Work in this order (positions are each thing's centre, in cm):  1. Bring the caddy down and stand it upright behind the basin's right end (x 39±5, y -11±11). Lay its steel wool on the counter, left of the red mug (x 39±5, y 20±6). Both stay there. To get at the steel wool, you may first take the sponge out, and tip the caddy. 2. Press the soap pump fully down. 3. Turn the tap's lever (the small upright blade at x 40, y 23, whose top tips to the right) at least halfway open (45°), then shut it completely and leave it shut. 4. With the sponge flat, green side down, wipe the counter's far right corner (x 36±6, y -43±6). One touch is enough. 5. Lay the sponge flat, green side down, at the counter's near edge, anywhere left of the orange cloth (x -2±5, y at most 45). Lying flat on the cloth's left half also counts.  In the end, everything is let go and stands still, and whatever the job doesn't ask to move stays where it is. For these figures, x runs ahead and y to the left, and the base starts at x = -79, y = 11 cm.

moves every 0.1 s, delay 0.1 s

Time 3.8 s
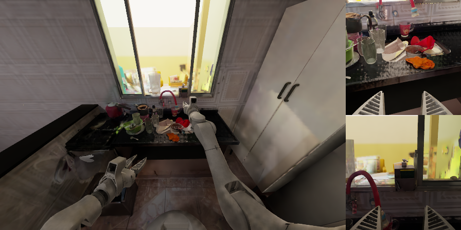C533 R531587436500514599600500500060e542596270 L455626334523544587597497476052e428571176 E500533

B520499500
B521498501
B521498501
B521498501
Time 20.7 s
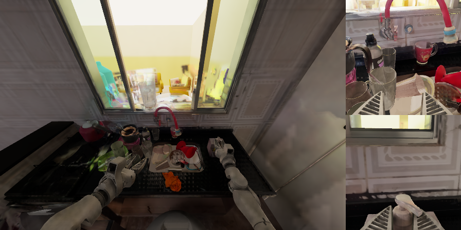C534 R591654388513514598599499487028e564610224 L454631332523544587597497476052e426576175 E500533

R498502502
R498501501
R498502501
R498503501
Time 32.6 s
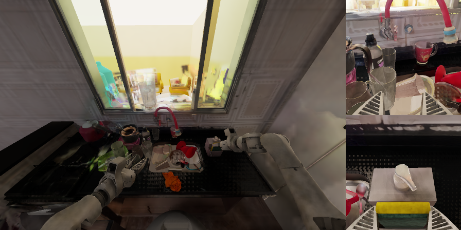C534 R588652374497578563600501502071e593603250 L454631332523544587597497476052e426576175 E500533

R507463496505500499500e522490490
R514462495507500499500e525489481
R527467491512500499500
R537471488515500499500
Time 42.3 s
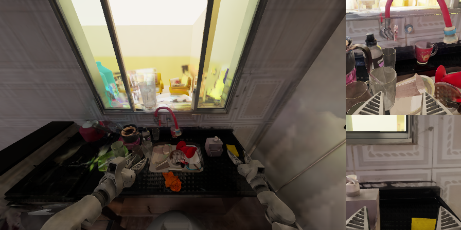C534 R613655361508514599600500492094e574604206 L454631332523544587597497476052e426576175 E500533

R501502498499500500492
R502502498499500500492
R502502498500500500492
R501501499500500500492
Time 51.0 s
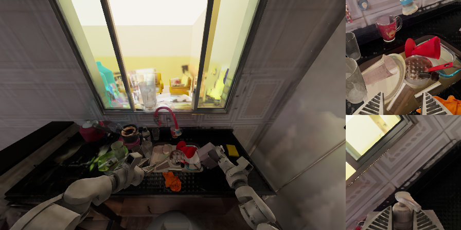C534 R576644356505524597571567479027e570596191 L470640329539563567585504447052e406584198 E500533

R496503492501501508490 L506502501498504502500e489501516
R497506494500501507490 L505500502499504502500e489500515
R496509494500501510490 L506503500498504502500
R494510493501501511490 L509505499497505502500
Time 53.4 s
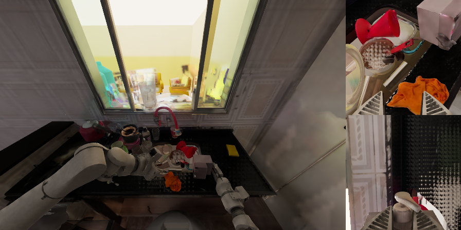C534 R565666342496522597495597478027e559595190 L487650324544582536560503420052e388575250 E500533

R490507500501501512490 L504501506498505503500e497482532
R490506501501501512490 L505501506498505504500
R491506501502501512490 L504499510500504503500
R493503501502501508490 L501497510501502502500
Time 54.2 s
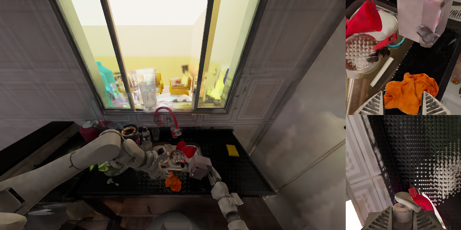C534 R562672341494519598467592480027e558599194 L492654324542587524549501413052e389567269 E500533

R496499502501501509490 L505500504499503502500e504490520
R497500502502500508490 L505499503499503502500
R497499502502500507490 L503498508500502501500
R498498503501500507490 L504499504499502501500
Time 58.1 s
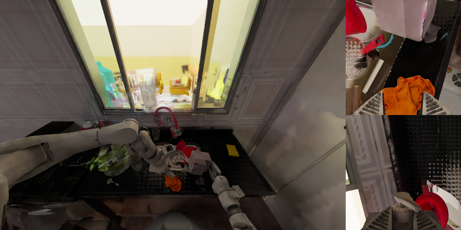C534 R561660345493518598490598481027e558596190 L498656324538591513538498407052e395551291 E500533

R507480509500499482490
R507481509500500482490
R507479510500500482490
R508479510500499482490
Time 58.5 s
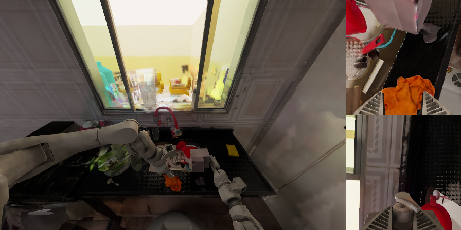C534 R562653349496519598513597481027e558595189 L498656324538591513538498407052e395551291 E500533

R508478511501499482490
R507479511501500482490
R507478512500500482490
R508476513501499482490
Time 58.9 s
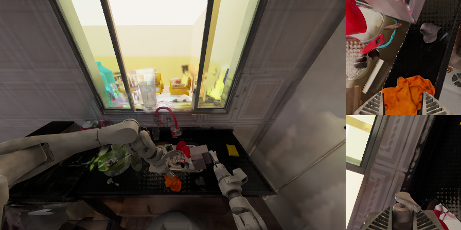C534 R564645353499521598541589481027e560595189 L498656324538591513538498407052e395551291 E500533

R507475513501499482490
R507475512501500482490
R507474512502499482490
R507474513502499482490
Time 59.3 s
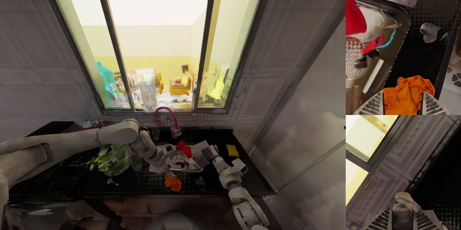C534 R566637358502520598563576483027e564596190 L498656324538591513538498407052e395551291 E500533

R505483508501500489490
R501493503501500497490
R501498501
R501498500
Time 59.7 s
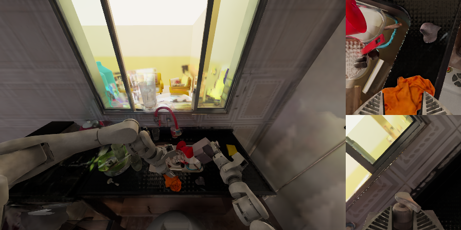C534 R566633360503519598570570484027e566596191 L498656324538591513538498407052e395551291 E500533

R501498500
R501498500
R502498500
R502498500
R502498500
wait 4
R502502502500500499490e499502502
R508506509500501496490e497506509
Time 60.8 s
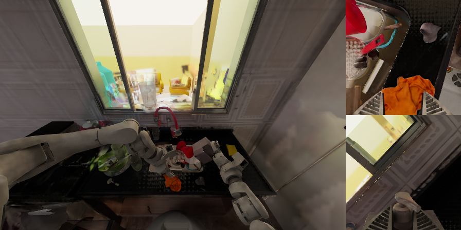C534 R567633360503519598570569484027e566597193 L498656324538591513538498407052e395551291 E500533

R515511518501502492490e495512519
R520514528501503489490e492517529
R525515536501504486490e489520538
R526515544502504484490e487521546
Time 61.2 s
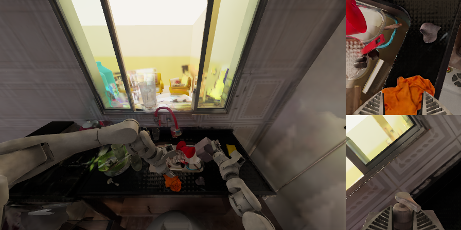C534 R574639370510517598580557482027e563602202 L498656324538591513538498407052e395551291 E500533

R524516549501504484490e486520553
R519513555501504484490e484517559
R512511558501502483490e483513563
R505508561500501484490e483508565
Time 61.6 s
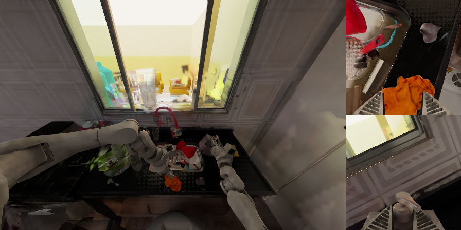C534 R582647389517514598592534479027e557609223 L498656324538591513538498407052e395551291 E500533

R496504561499500485490e484503565
R488500561499498486490e484497563
R483497558499497488490e485493560
R477494553500497490490e486490554
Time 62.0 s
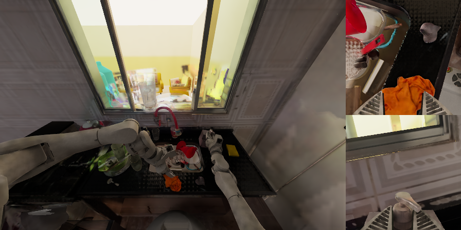C534 R578651412517513598598512481027e552609247 L498656324538591513538497407052e395551291 E500533

R474491546500496491490e488488547
R476490538500496492490e490488537
R481491528500497495490e493490528
R488493517e495493517
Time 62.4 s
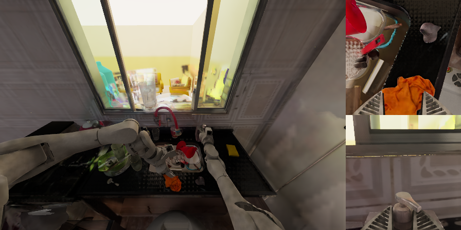C534 R569649427513512598599500487027e548605262 L498656324538591513538497407052e395551291 E500533

R496496508e498497507
R500498503
R501499501
R501498501
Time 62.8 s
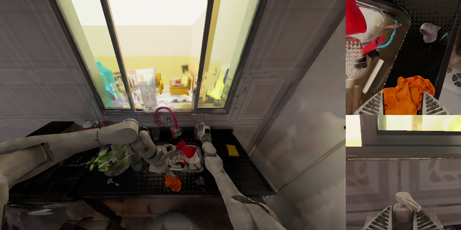C534 R568648429513512599599500487027e547604265 L498656324538591513538497407052e395551291 E500533

R501498501
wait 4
R500503501499500499490
R500506501
R500508500
R500506500
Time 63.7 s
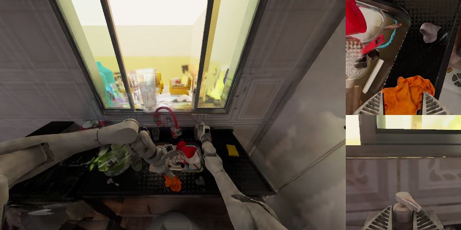C534 R568649429513512598599500487027e547604265 L498656324538591513538497407052e395551291 E500533

R500504501
R500504501
R501503501
R501503501
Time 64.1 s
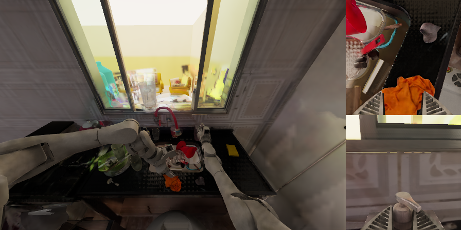C534 R568652429513513598599499487027e547603267 L498656324538591513538497407052e395551291 E500533

R501502500
R501502500
R501502500
R501502500
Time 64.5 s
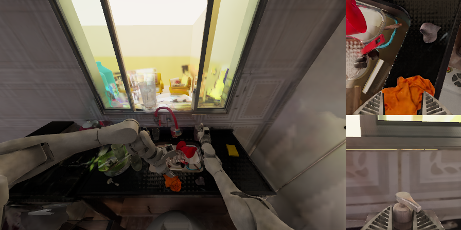C534 R567653429513513598599499487027e548603268 L498656324538591513538497407052e395551291 E500533

R502502500
R502503500
R502502501
R502501500
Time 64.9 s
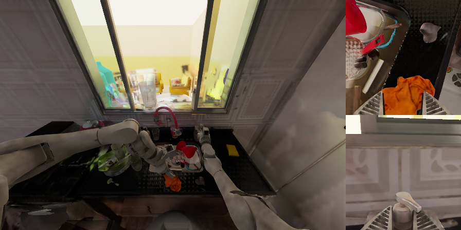C534 R567654429513513598599499487027e548603269 L498656324538591513538497407052e395551291 E500533

R502501500
R502502500
R502502500
R502502500
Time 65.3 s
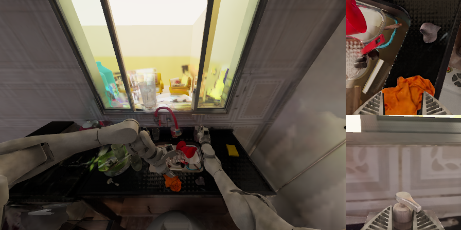C534 R567654430512512598599499488027e548602270 L498656324538591513538497407052e395551291 E500533

R502502500
R502501499500500500522
R502501499500500500522
R502503499500500500515
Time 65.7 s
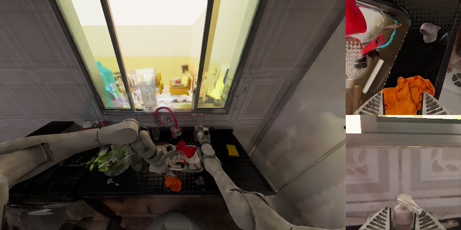C534 R567654430513511599599499487045e548602270 L498656324538591513538497407052e395551291 E500533

R501505498
hold
hold
hold
R500500500500500500540
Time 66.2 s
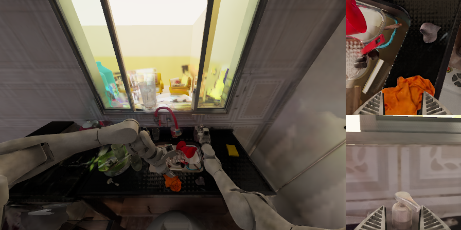C534 R568655430513512599599499487047e548602271 L498656324538591513538497407052e395551291 E500533

R500500500500500500540
R500500500500500500529
R500500500500500500512
R500500500500500500505
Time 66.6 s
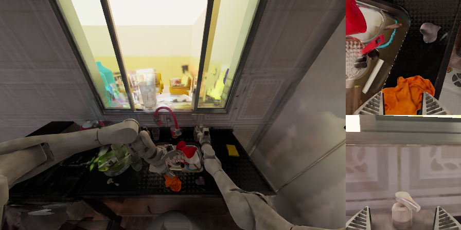C534 R568655430513512599599499487095e548602270 L498656324538591513538497407052e395551291 E500533

hold
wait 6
R500479498
R500458497
R499469494496495499491
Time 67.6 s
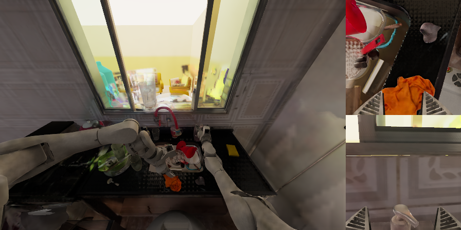C534 R569644430513510599599499487095e549604266 L498656324538591513538497408052e395551291 E500533

R496484494492490499491
R500494495491488499483
R503499496490487499483
R504501497490486498483
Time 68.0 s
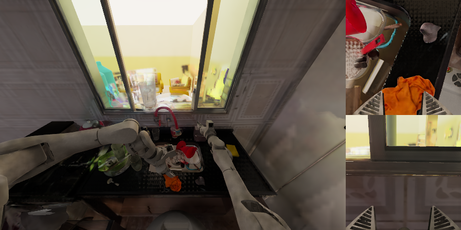C534 R567640428496522598600498505069e555606261 L498656324538591513538497408052e395551291 E500533

R503498498491486498483
R504495500491486498483
R504495500490486498483
R506494501491487498483
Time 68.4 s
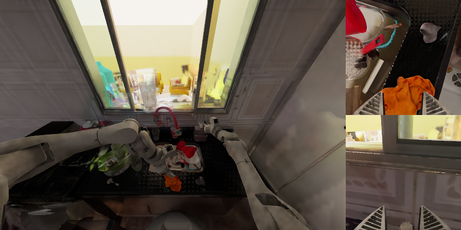C534 R566639427475535591596499527040e567605266 L498656324538591513538497408052e395551291 E500533

R506494501491487498483
R504497501494492499483
R504498502498498499484
R499502499499500500488
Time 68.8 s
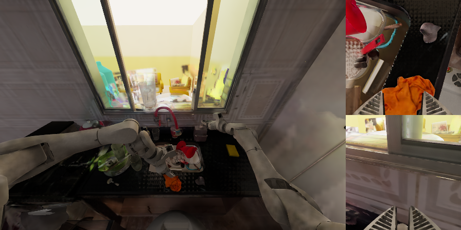C534 R568637427466541584593499538009e576601273 L498656324538591513538497408052e395551291 E500533

R498503498499500500492
R498503499
R499504499
R499503499
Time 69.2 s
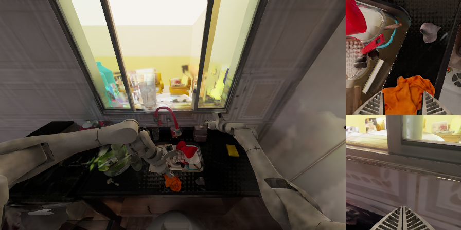C534 R567637427466542584593500538000e576601273 L498656324538591513538497408052e395551291 E500533

hold
hold
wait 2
L502501500499501500500e502500503
L509504500498500500500e508503508
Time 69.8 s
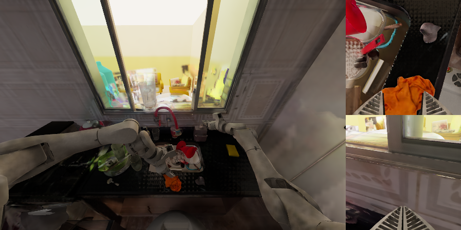C534 R567637427466542584593500538000e576601273 L498657323539591512537496407052e396551293 E500533

L519508502497499499500e517507516
L530512499494499499500e526509522
L538514499493499500500e535510528
L544516498493499501500e544510530
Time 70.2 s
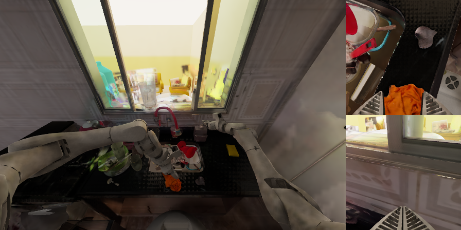C534 R567637427466542584593500538000e576601273 L508662323538592506539489409052e406554300 E500533

L547517496493499502500e551507530
L549518495494500503500e558504529
L547517495495500505500e564499526
L544516494496500507500e568495521
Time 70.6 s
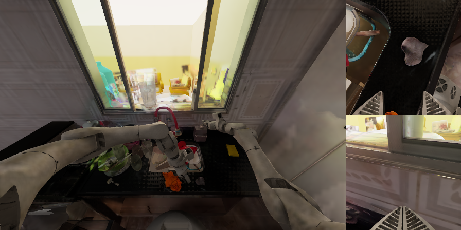C534 R567637427466542584593500538000e576601273 L525671319533594496542482411052e428556310 E500533

L540514497499500508500e569492515
L535511499501500509500e568489509
L530507502502500509500e565487503
L526504505504500509500e559486498
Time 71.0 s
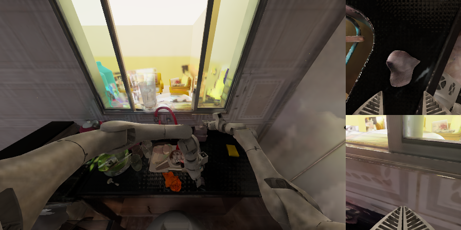C534 R567637427466542584593500538000e576601273 L538677318519598496544487411052e454553315 E500533

L521501506505500508500e551487494
L518498506504500506500e540488493
L513498506504500504500e529490494
L507498504503500502500e517494496
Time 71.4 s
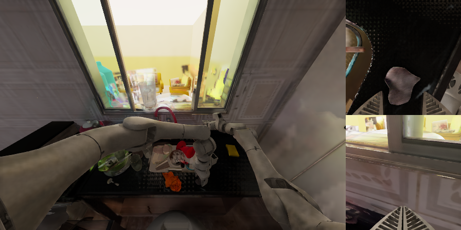C534 R567637427466542584593500538000e576601273 L544678320510600502545497411052e470549313 E500533

L504498502e506497498
hold
hold
hold
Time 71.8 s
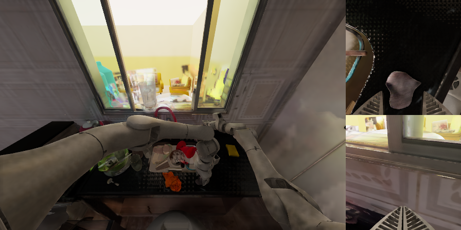C534 R567637427466542584593500538000e576601273 L545677321510599503546498411052e473548313 E500533

hold
L500503500500500500494
L500506500500500500494
L500508500
L500508499e509496498
L500507499e509494498
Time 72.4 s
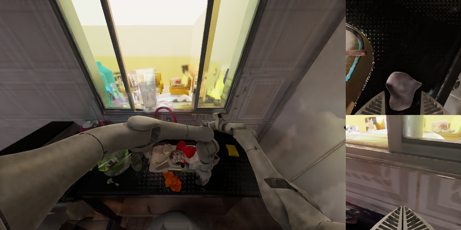C534 R567637427466542584593500538000e576601273 L544681320509600503545498411046e474548312 E500533

L504502503
L502504501
L500505501
L500505500
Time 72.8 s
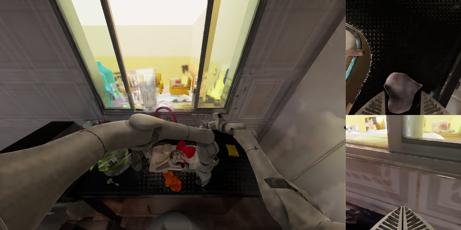C534 R567637427466542584593500538000e576601273 L545682321509600503546498411046e476547312 E500533

L500504500
L500504500499501501500e506499497
L500504500e507498497
L500502500
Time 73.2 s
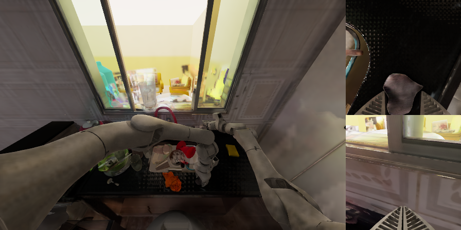C534 R567637427466542584593500538000e576601273 L545683320509600502545497411046e477547311 E500533

L500502501
L499502501
L499503501
L500503500
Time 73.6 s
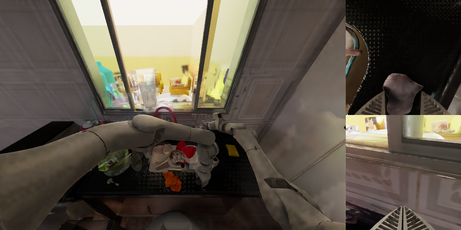C534 R567637427466542584593500538000e576601273 L545684321509600502545498411046e478547310 E500533

L500503500
L500503500
L500504500
L500503499
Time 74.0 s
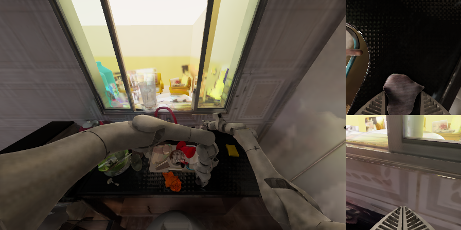C534 R567637427466542584593500538000e576601273 L545685321509600502545498411046e478547310 E500533

L500503499
L500503500
L500504500
L500503500
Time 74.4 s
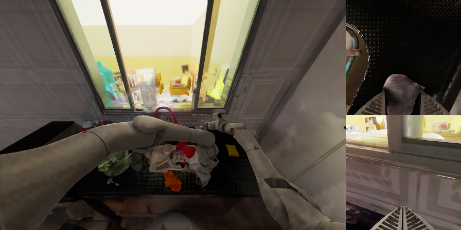C534 R567637427466542584593500538000e576601273 L545685321509600502545498411046e479548310 E500533

hold
hold
hold
hold
hold
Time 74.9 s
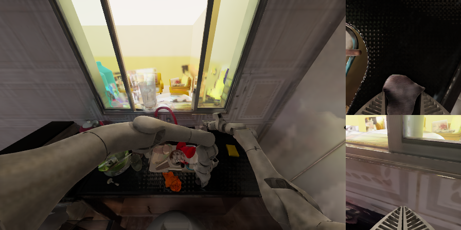C534 R567637427466542584593500538000e576601273 L545686321509600502545498411046e479548310 E500533

hold
hold
L500501500
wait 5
L500501500
hold
hold
hold
hold
L500500500500500500495
L500500500500500500495
L500500499500500500495
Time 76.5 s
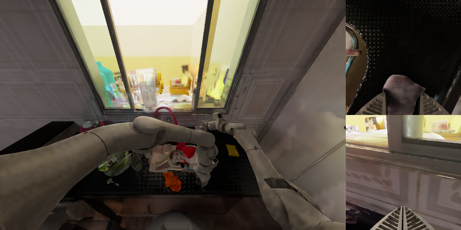C534 R567637427466542584593500538000e576601273 L545686321509600502545498411041e479548310 E500533

L500501499500500500495
L500500499500500500495
L500500498500500499495
L500500498500500499495
